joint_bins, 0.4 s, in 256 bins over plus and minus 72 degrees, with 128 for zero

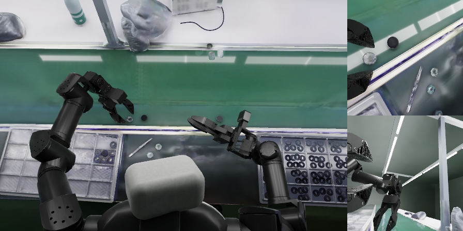R joints -8 -29 8 -82 -95 63 45, 419 -84 191, 33 89 32, 18 27 -95, 44. L joints -56 30 -53 -46 -7 -25 -90, 485 188 29, -27 -42 -87, -84 54 0, 45. Camera 15 -37 1245, 37 2 -93, 2 -100 -1

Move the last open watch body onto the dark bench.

128 128 128 128 128 128 128 123 121 117 124 157 125 109 130 124
